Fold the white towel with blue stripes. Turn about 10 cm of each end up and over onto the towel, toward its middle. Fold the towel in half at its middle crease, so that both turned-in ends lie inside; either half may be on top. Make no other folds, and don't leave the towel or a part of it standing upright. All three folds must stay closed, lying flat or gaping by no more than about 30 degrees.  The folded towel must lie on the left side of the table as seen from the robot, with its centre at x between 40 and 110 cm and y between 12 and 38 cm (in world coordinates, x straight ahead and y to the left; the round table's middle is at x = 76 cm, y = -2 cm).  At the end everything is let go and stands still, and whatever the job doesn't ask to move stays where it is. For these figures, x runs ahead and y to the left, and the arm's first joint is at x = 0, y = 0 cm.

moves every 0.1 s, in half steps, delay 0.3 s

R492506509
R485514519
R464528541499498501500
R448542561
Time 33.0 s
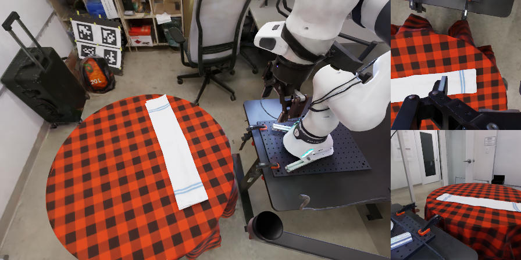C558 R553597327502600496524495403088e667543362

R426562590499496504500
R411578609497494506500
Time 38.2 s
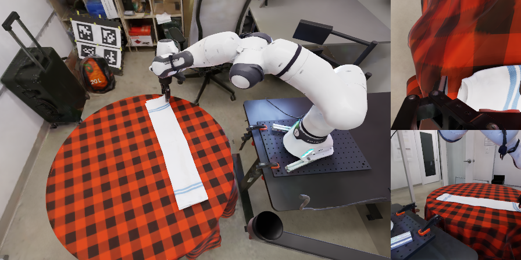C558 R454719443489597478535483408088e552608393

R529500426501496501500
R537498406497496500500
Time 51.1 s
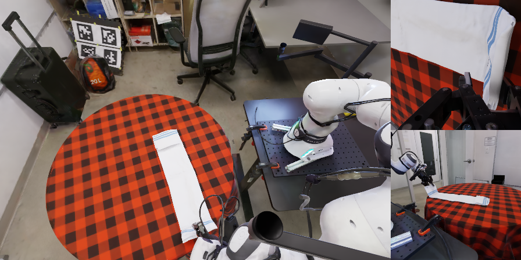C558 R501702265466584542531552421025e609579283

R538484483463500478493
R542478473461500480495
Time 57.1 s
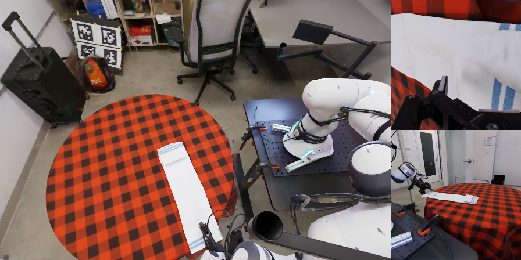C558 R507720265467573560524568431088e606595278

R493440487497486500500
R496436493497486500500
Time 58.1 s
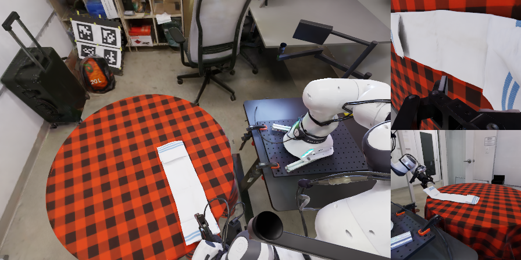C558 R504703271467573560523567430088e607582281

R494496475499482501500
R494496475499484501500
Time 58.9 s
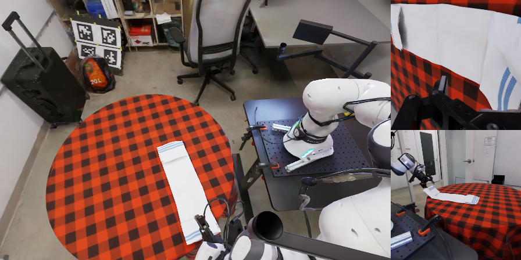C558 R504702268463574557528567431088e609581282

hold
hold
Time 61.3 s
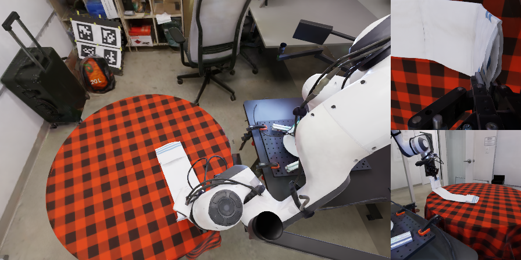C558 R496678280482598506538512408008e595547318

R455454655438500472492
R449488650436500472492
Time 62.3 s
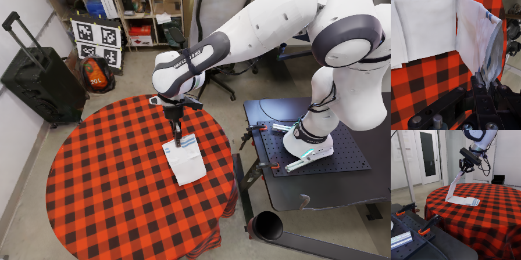C558 R482671342511576436528436428008e569553353

R435610499453498483492
R442590456456498486492
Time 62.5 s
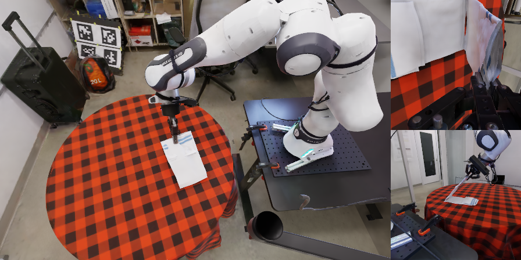C558 R479680348514568428524427436008e559564359

R447574422459498486492
R452556385463500487492
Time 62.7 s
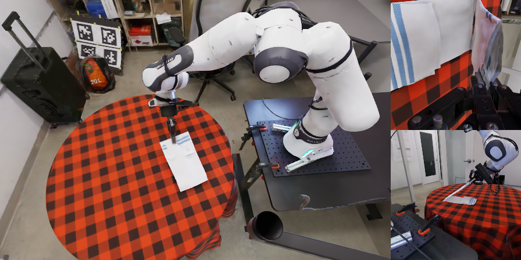C558 R476688350517559421521420444008e553575365

R455544361467500485492
R461534350470502485492
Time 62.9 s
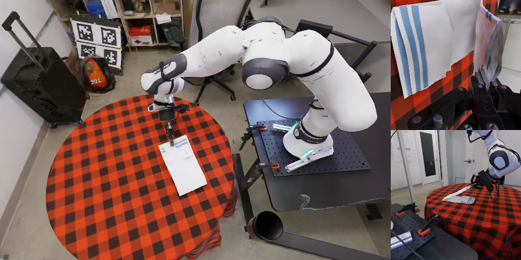C558 R474694347519551416519414452008e549585368

R465530348473502485492
R468528362477502486492
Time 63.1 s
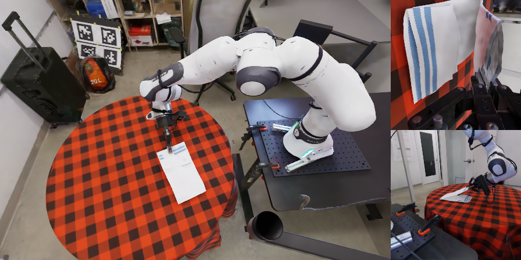C558 R471698334521543412518410460008e546593367

R470528378481504488492
R471526409486506489492
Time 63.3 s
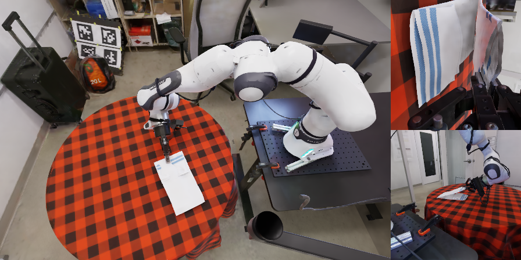C558 R470699326522539410517408464008e545596366

R473524433490506490492
R475522462493508493492
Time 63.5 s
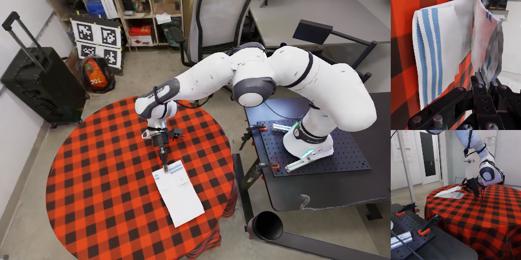C558 R469700316524534409515406469008e544599363

R477520481496508493492
R479518491496508493492
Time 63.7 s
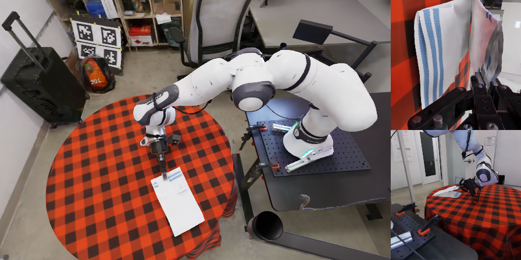C558 R469700310525532409515405471008e544602362

R480518492496508493492
R480518492496508493492
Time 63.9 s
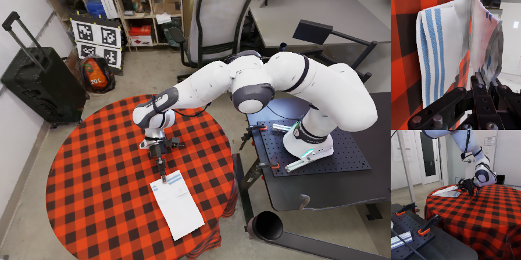C558 R468701308525532409515405471008e543603361

R481518491496508493492
R484518493496506493492
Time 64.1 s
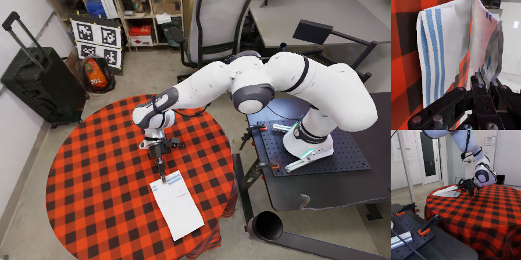C558 R468700308525532409515405471008e543603361

R490514496496504496492
R494506497
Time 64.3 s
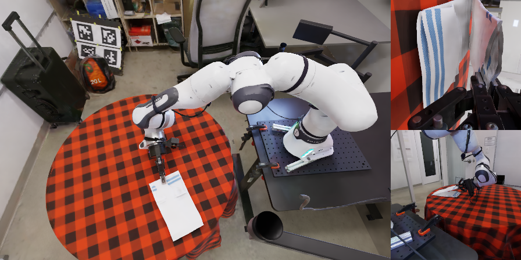C558 R467701308524531408513405472008e543604361

hold
R500490500
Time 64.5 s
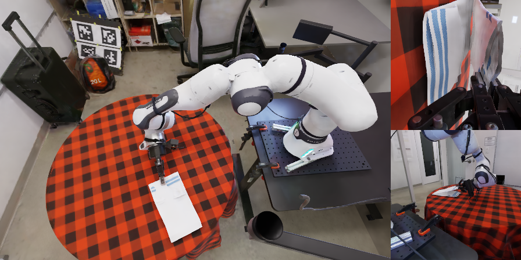C558 R466703307523530407511405472008e543607361

R501488501
R504488501
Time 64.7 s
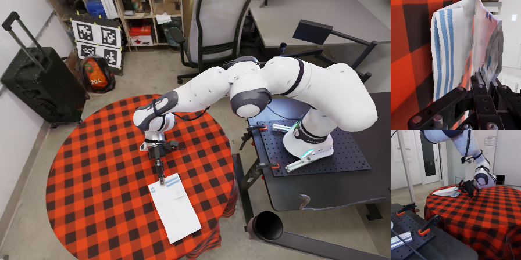C558 R465704307522529407511404472008e543608361

R507492501
R507494501
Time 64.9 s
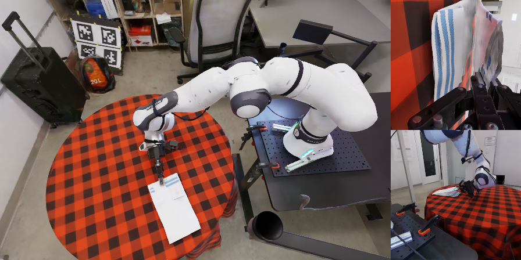C558 R465704307522529407511405472008e543608361

R507496501
R506496500
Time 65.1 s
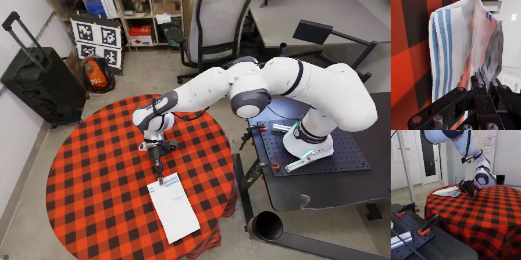C558 R465703307522529407511404473008e543608361

R506498500
R506498500
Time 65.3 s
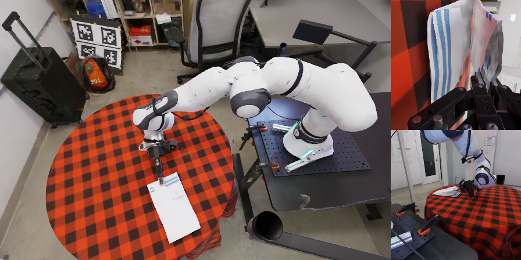C558 R465703307523529407511404473008e543608362

R506498500
R502498510503500500540
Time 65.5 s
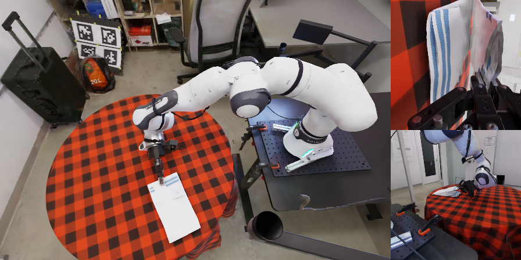C558 R465703307523528407511404474008e543608362

R498500520504500501540
R494498530507500501540
R490498540510498504540
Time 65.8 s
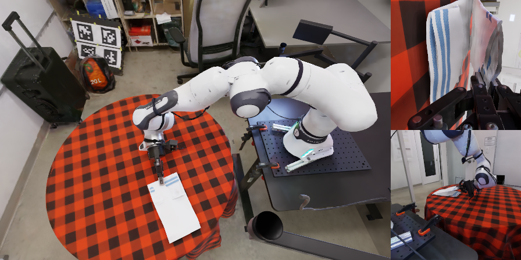C558 R465703307523528407511404474011e543608362

R487496548516498504540
R485494554520496505540
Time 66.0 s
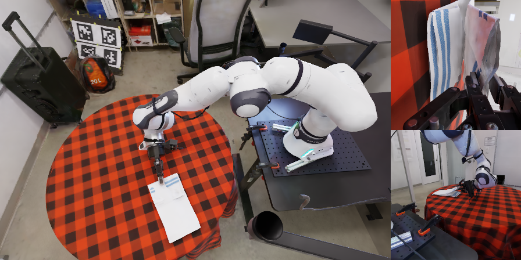C558 R464702309522528407511404473029e543608362

R482478560530496509540
R478464561536496512531
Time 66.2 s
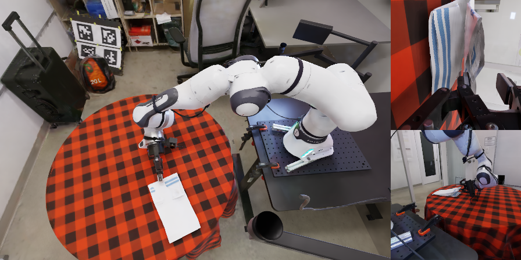C558 R463702311521529407511405472047e543607363

R479440557547498517522
R484424549556498520513
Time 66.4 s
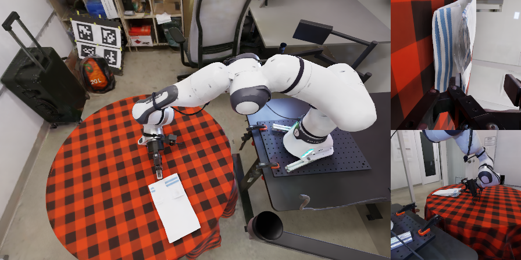C558 R462700315521533408513406469066e543605364

R495414534557498518500
R505408524557498518500
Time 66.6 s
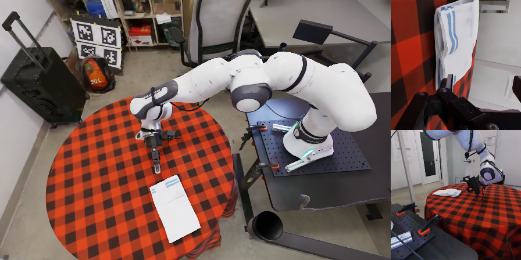C558 R459696320520540411516409463084e544600364

R512426517547500514500
R517448514537500510500
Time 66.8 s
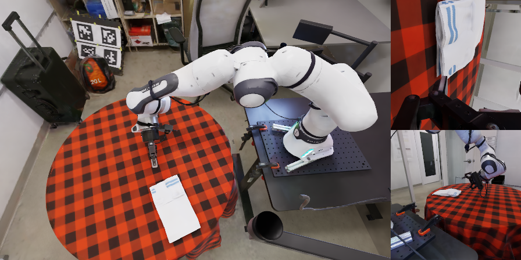C558 R457689323518552416521415452088e546591361

R517478514526502505500
R515502517518502504500
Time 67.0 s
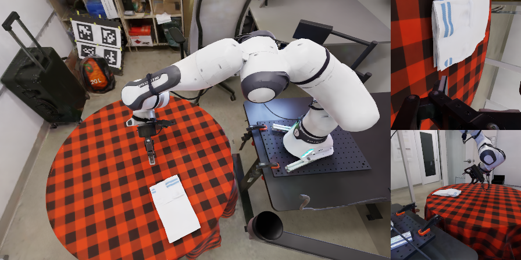C558 R456681324516562423525422443088e549582357

R509516517514502502500
R505520515511500503500
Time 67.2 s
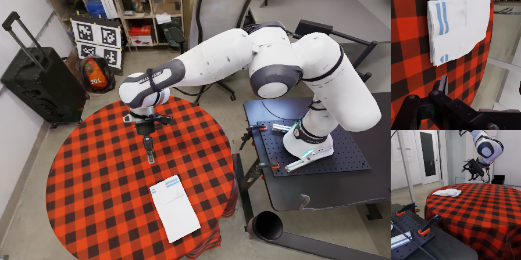C558 R457676323515566426526425439088e551576355

R500516514510500504500
R497512511511500505500
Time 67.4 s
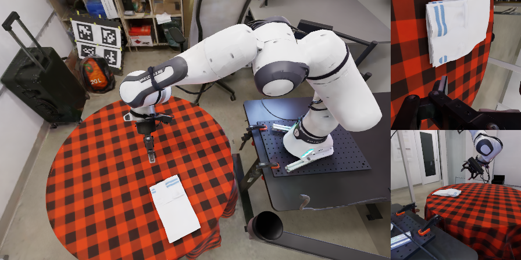C558 R458676324515566427525426438088e552574354

R497508509510498504500
R500502503506498503500
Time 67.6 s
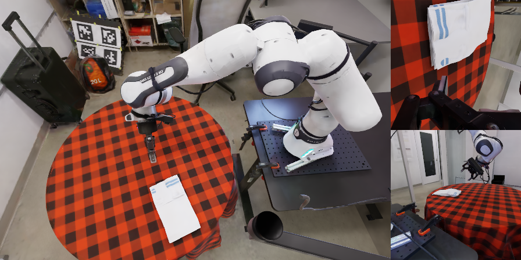C558 R459678324515567427524426437088e553574354

hold
hold
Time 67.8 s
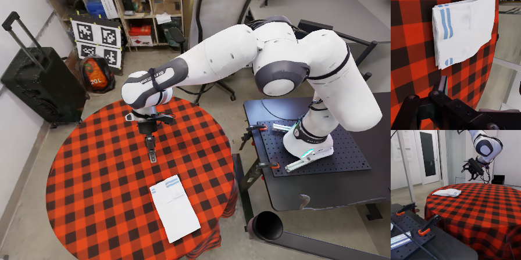C558 R459679325514569429525428435088e553574354

hold
hold
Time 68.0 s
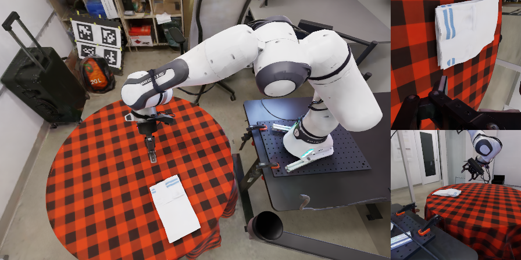C558 R458678325514570430526429434088e553573353

hold
hold
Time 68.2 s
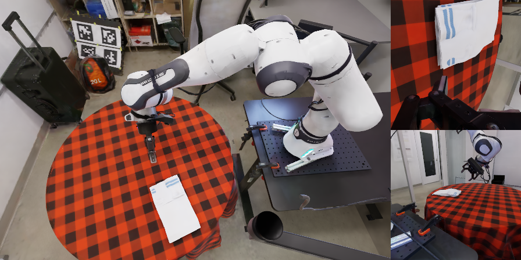C558 R459678325514570430526429434088e553573353

hold
hold
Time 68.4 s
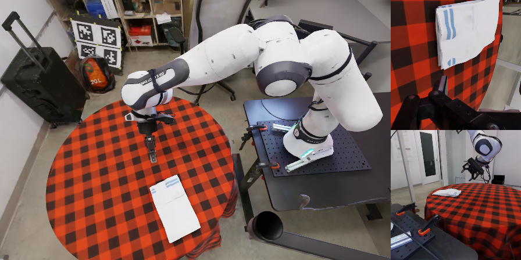C558 R459679325514570430526429434088e553573353

hold
hold
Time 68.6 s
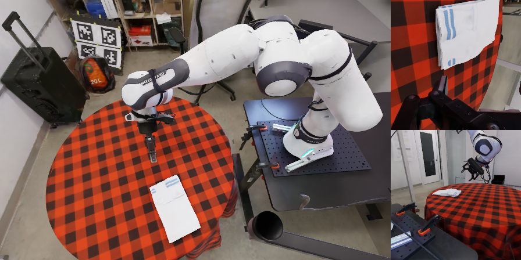C558 R459679325514570430526429434088e553573353

hold
hold
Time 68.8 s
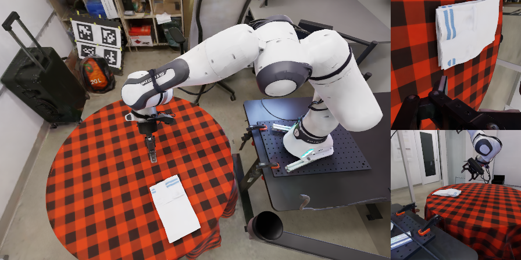C558 R459679325514570430526429434088e553573353

hold
hold
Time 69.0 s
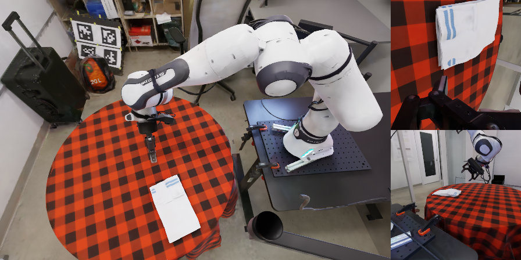C558 R459679325514570430526429434088e553573353

hold
hold
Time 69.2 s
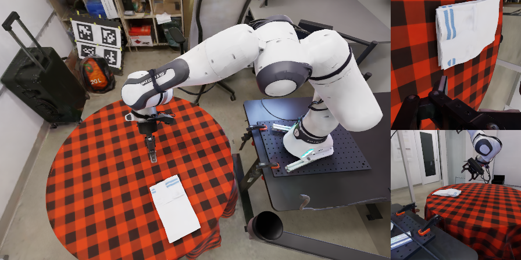C558 R459679325514570430526429434088e553573353

hold
hold
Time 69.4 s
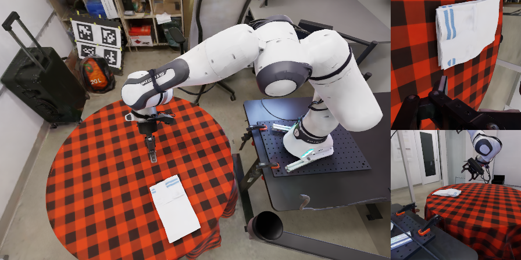C558 R459679325514570430526429434088e553573353

done
